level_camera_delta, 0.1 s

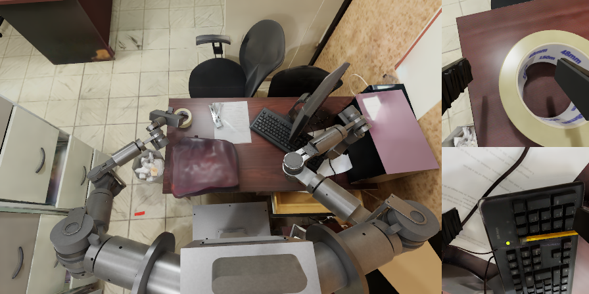R 578 1149 364, 0 100 0, -71 0 -71, 96. L -282 1197 617, 18 76 63, 96 0 -28, 75. Camera 1259, -1 95 32, 100 1 0

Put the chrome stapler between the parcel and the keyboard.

L499487499500500500511
